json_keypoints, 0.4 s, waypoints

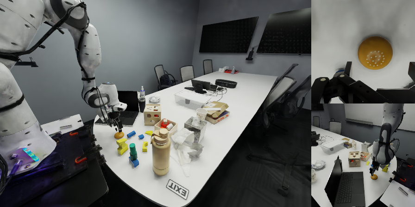R 378 102 63, 1 0 -100, -2 100 0, 88. Camera 189 -573 584, 57 69 -44, 77 -64 -1
{"arm": {"points": [377.8, 101.8, 183.5, 379.7, 48.1, 63.4, 377.1, 155.9, 63.6]}}

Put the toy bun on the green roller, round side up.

{"arm": {"points": [381.4, 102.2, 131.2, 382.8, 48.6, 11.1, 379.9, 156.4, 11.4]}}
